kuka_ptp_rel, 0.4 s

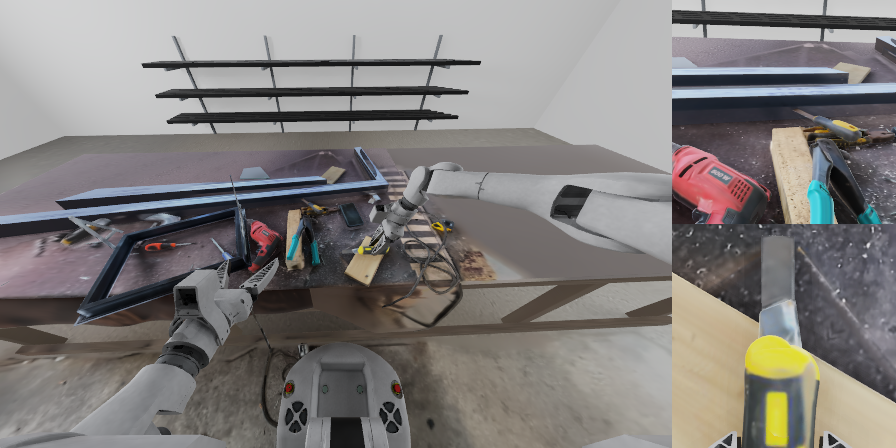R joints 22 -46 -93 -85 22 -27 58, 543 -122 41, -1 34 -94, 100 4 0, 37. L joints 129 -4 -7 -163 -6 16 -7, 348 253 227, 93 -1 -36, 0 -100 4, 119. Base. Camera 64 27 653, 71 0 -70, 0 -100 0

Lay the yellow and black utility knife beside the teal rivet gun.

R: PTP_REL {A1 2.53, A2 -1.64, A3 0.21, A4 -3.32, A5 0.39, A6 -2.42, A7 1.79}
R: GRIP(31.7)
L: GRIP(118.8)
